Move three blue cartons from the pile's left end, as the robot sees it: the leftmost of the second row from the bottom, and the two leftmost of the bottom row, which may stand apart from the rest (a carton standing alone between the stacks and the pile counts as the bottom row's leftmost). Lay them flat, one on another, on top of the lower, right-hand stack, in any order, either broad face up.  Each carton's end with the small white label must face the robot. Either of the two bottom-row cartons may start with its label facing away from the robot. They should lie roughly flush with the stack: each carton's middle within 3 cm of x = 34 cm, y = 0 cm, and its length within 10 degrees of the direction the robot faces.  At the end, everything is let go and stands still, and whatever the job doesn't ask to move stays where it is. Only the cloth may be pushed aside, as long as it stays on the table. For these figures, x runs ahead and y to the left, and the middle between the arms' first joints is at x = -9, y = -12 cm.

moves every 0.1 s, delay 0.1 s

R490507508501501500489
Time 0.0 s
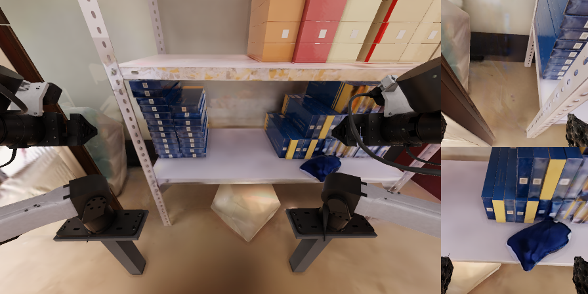C535 R582549343495555583600501506094 L409547337500552585600498501094

R480514517502502499489
R477515519502502499493
R474513523504501501484
R471510528505499502484
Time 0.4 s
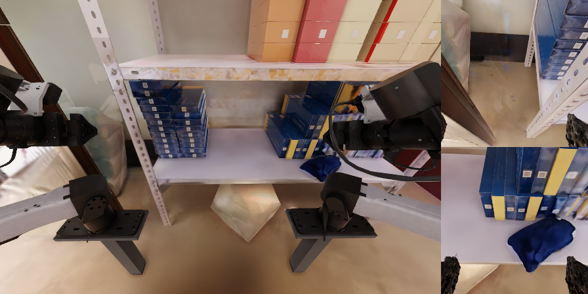C535 R579555346500557582600497502080 L409547337500552585600498501094

R467514532505498502492
R474509526504499502500
R476509528505499503484
R478510531506500504484
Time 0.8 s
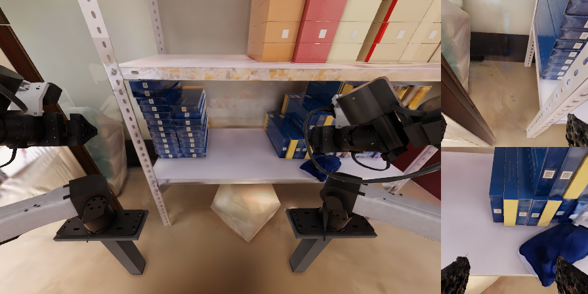C535 R571561354500556583600496502064 L409547337500552585600498501094

R477517535505500503491
R477510529505497503500
R477508531507496504492
R480509533508497505492
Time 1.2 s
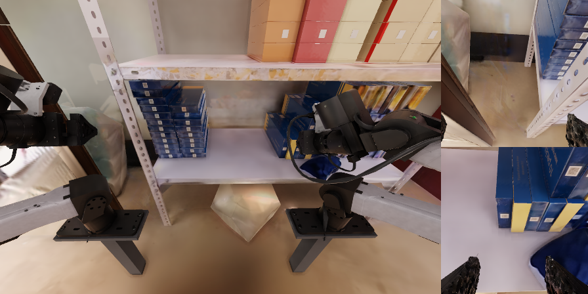C535 R566569362502556583600496500050 L409547337500552585600498501094

R481516535507498504500
R483511530507497503500
R484504528509496505500
R487499526510497505500
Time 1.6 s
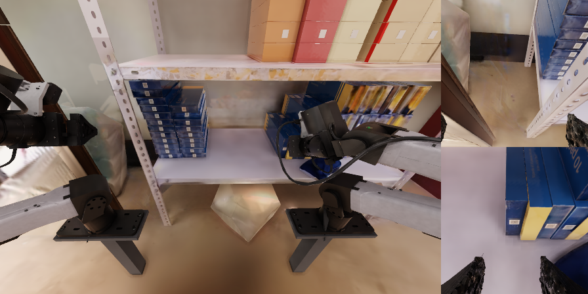C535 R563577369502556583600496500045 L409547337500552585600498501094

R489501524509497505500
R490501521507497504500
R491498518507497504500
R492495516507497503500
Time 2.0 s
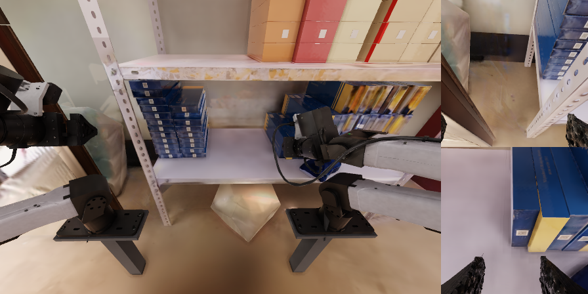C535 R561581375500554584600498501045 L409547337500552585600498501094

R493496514507497503500
R494497512506498502500
R495499511506498502500
R495498511505498502500
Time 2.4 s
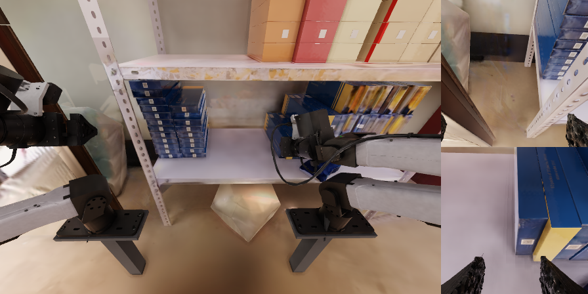C535 R560583378499552585600499502045 L409547337500552585600498501094

R496497509505499502500
R496494507505499502500
R496493505505499502500
R497493504504499502500
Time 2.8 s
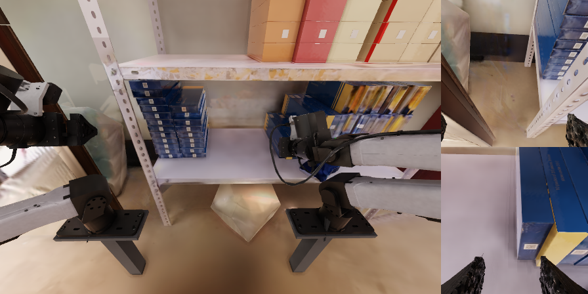C535 R560584379498551586600500502045 L409547337500552585600498501094

R498495503503499501500
R498496503503499501500
R498497502
R499498501
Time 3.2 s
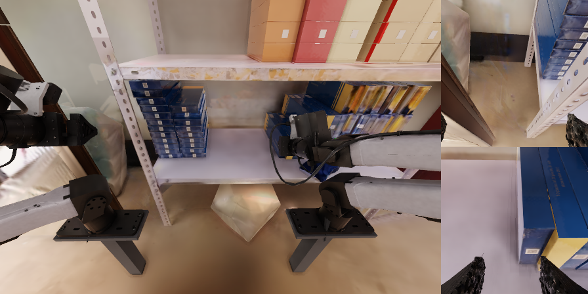C535 R559583380497549587600500503045 L409547337500552585600498501094

R499498501
hold
hold
hold
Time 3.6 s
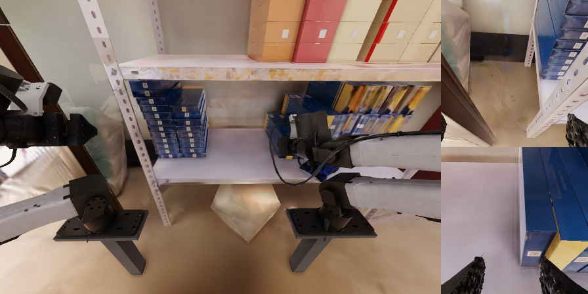C535 R559582380496548588600501504045 L409547337500552585600498501094

hold
R502512506498500500500
R502525512
R502530517496500500500
R498524519
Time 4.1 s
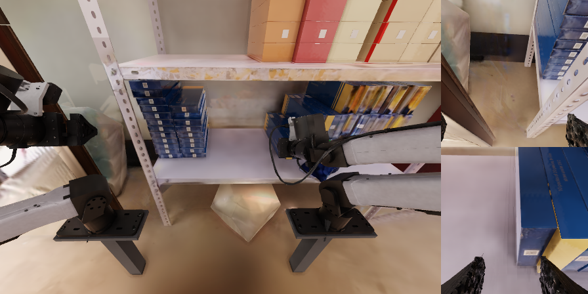C535 R561589382499553585600499502045 L409547337500552585600498501094

R494501526505498503500
R493487529509498504500
R493484523508498504500
R493482518507499503500
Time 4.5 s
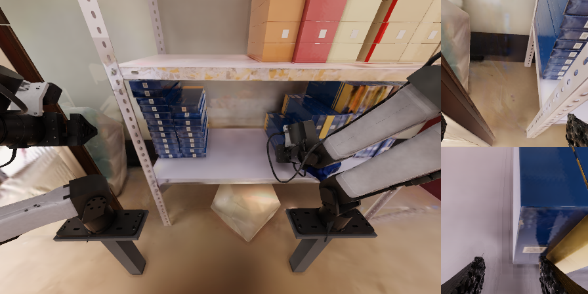C535 R561597385499557582600498502045 L409547337500552585600498501094

R489482517507499503500
R486483518506499502500
R483483520506500502500
R481483520506500502500
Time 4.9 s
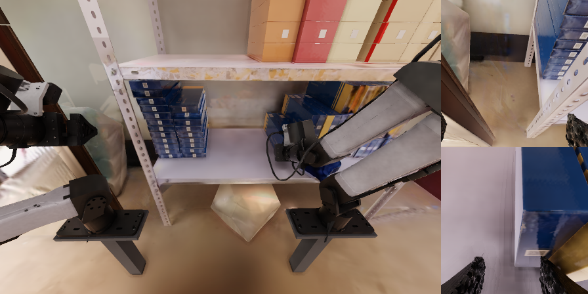C535 R560597387498557582600499504045 L409547337500552585600498501094

R483484519506501502500
R485484519506503502500
R485485518506504502500
R485485518505504503500
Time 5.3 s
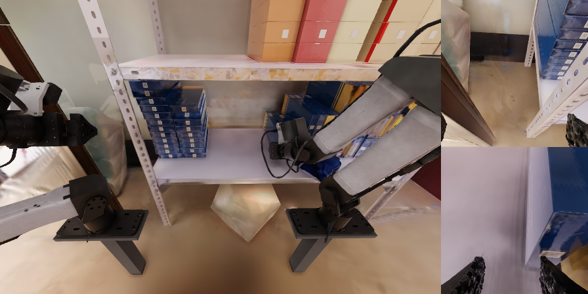C535 R555596390495556583600498507045 L409547337500552585600498501094

R490485516505504503500
R495485513505504503500
R498484501505504502500
R499482491504504501500
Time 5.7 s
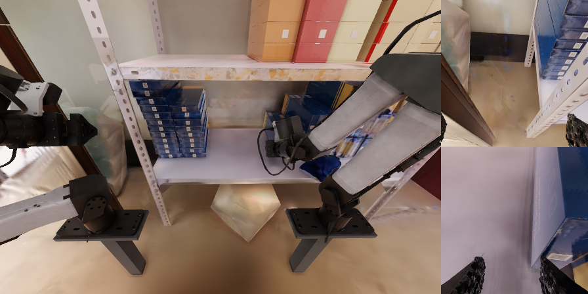C535 R552595392495555583600499507045 L409547337500552585600498501094

R500483491504504501500
R507490485501505500500
R513503480497506498500
R514506477496506497500
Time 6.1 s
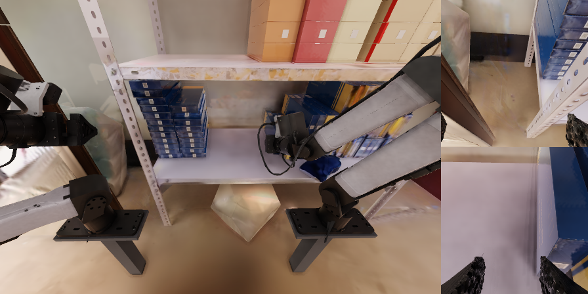C535 R551588390493549587600502507045 L409547337500552585600498501094

R515506483496507498500
R517507488496507498500
R518509491496507498500
R518509492496508498500
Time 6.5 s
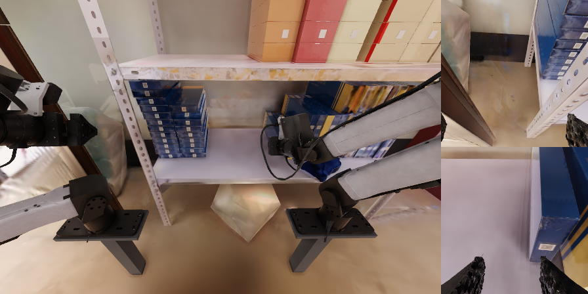C535 R553588387495549587600502505045 L409547337500552585600498501094

R518507494497508498500
R518506495497508498500
R517505495498507498500
R514505495498506498500
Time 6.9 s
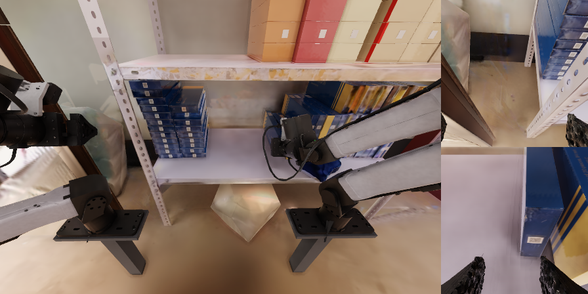C535 R555589386498550586600502502045 L409547337500552585600498501094

R510505495498505498500
R509504496498505498500
R509504496498505498500
R508504497498505499500
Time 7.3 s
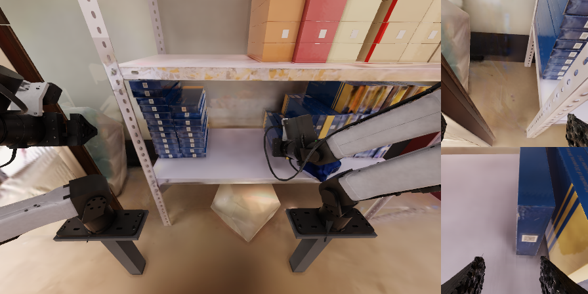C535 R557589385499551586600501500045 L409547337500552585600498501094

R507503497498504499500
R505502498
R503500499
hold
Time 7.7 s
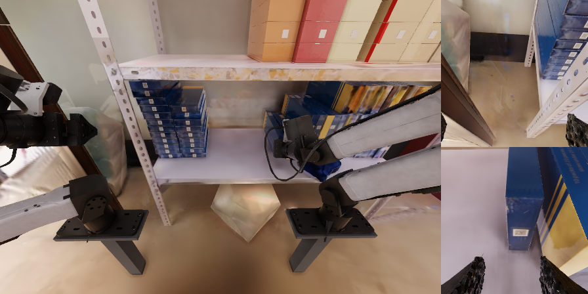C535 R558590385502552585600500497045 L409547337500552585600498501094

hold
R499499501
R499498501
R499498502
R499498502
R499498501
R499498501
R499498501
R499498501
R499498501
R499498501
R499498501
R499498501
R499498501
R499499501
R499499501
R501496504501503500500
R502493507501506500500
R502494507501506500500
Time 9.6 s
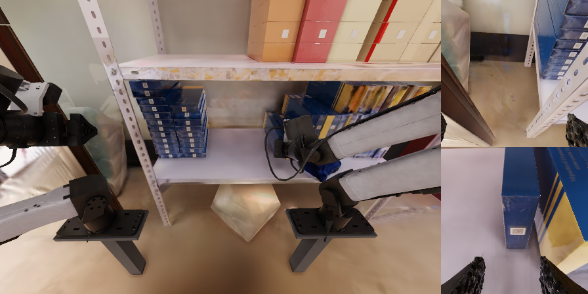C535 R559589385504552586600500495045 L409547337500552585600498501094

R503498504500504500500
R503506509
R503509517
R501503525
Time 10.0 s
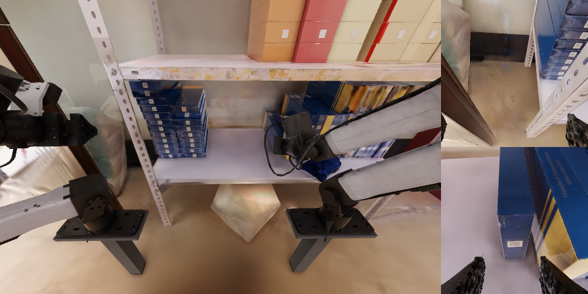C535 R560589387508552585600500491045 L409547337500552585600498501094

R496491529
R494480530504498502500
R497478529503498501500
R493490525501496500500
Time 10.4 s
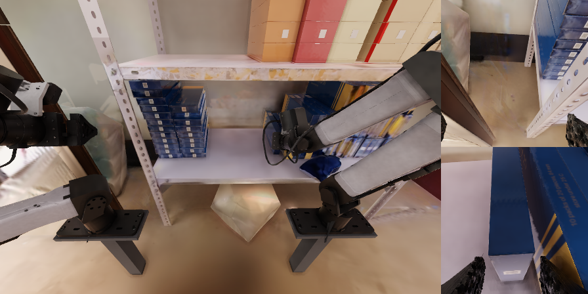C535 R561587395509552585599501489044 L409547337500552585600498501094

R489503520499493499500
R487515516497491498500
R485514515499490499500
R484507515501491500500
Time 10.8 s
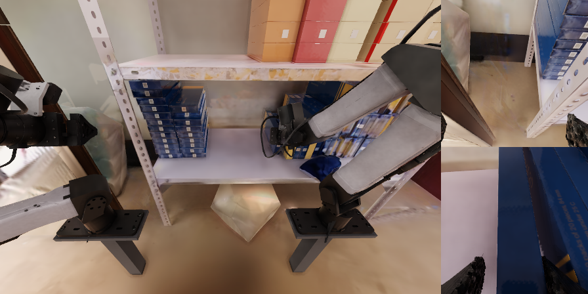C535 R560587401508553584600499491044 L409547337500552585600498501094

R486502512502492501500
R489500508502494502500
R491499506502495502500
R491499505501495501500
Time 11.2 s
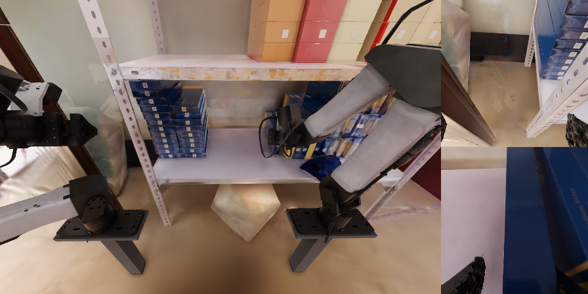C535 R558589403506553585600499494044 L409547337500552585600498501094

R492500504501495501460
R492501504500495501460
R492501503500496501476
R494501502500497501480
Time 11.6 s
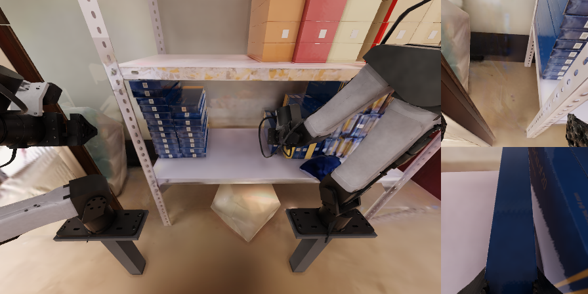C535 R558588404505552585600499495021 L409547337500552585600498501094

R495501501500497501480
R497501500500498501481
R497491500502499500490
R499480499504500500490
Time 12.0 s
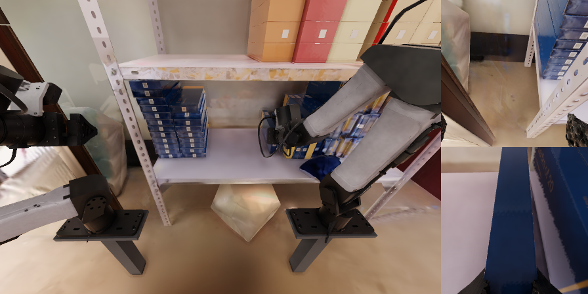C535 R557588404502552585600500497020 L409547337500552585600498501094

R500481499503500500490
R501482500503501500490
R501483502504501500490
R502484503505502500490
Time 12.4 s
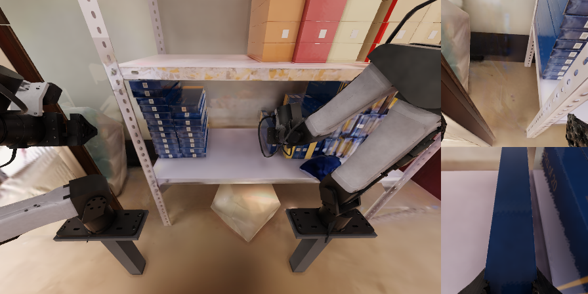C535 R556588403500553585600500499020 L409547337500552585600498501094

R502484503505502500490
R503484503505502500490
R502485503505502500490
R502486504505502500490
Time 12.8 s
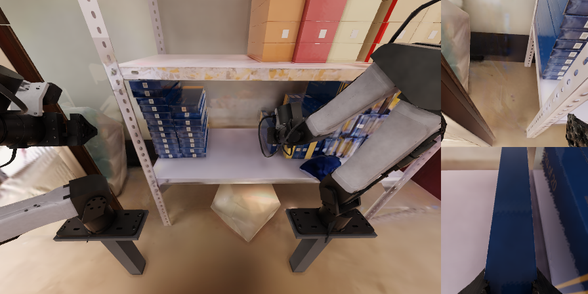C535 R556587403500553585600500500020 L409547337500552585600498501094

R502487505505502500490
R501489505504502500490
R502491505504502500490
R502493504503502500490
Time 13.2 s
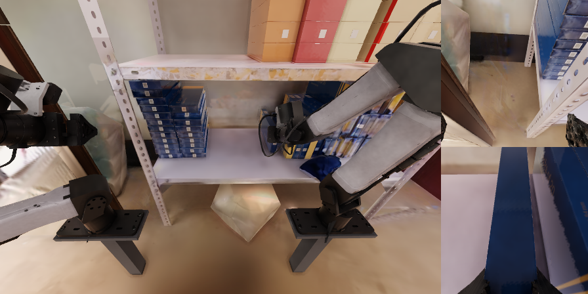C535 R556586403500552585600500500020 L409547337500552585600498501094

R502495503503502500490
R501495502
R500496502
R499497502
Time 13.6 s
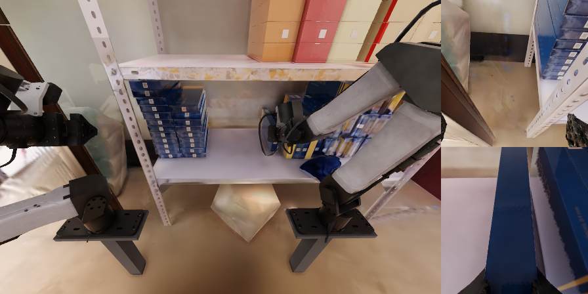C535 R557585404502551586600500498020 L409547337500552585600498501094

R499498501
hold
hold
hold
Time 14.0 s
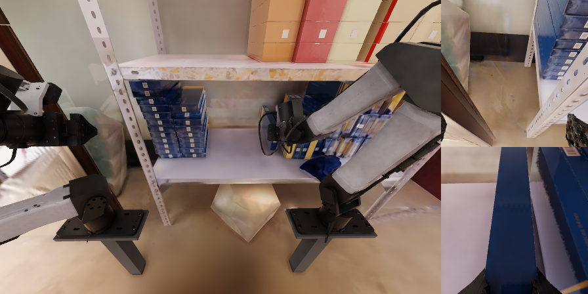C535 R556584404502549587600500498020 L409547337500552585600498501094

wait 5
R492493493500500505490
R483484486501499511490
R475481479502499518490
R472485475501500523490
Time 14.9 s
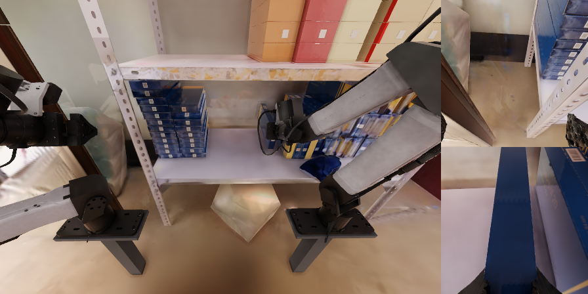C535 R552579403497546589600506500020 L409547337500552585600498501094

R474496473498501525490
R476505470494501525490
R478507470493501524490
R478504472494501524490
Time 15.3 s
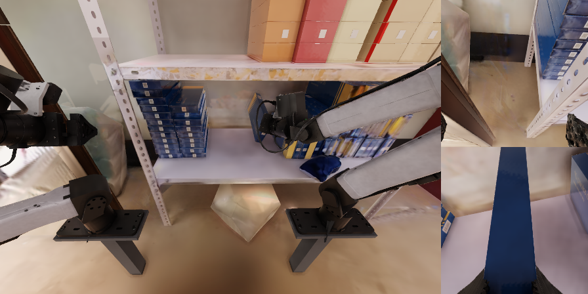C535 R541569396483537591594533505020 L409547337500552585600498501094

R479500474495501525490
R480497476495501525490
R482496476495501525490
R482495476495500524490
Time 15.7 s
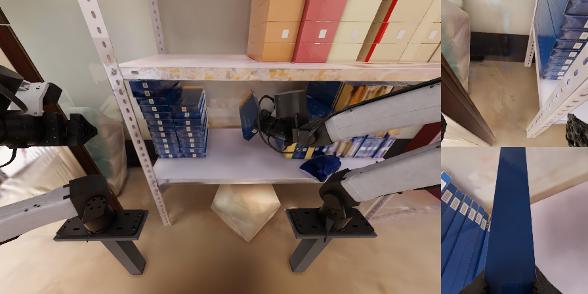C535 R531562389470529591581558508020 L409547337500552585600498501094

R483495476495500524490
R485495476495500524490
R485494476494500524490
R485492477495499524490
